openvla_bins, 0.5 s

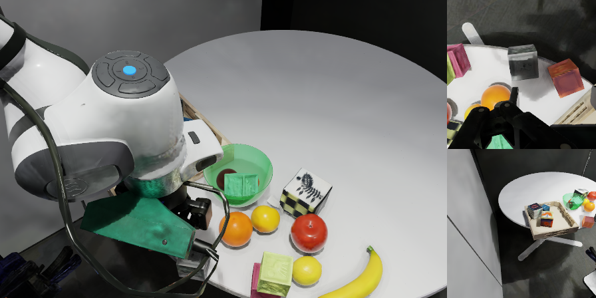R -89 122 662, 0 57 82, -96 -24 16, 79. Camera 746, 0 -69 -73

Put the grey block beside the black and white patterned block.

135 149 152 137 125 120 227
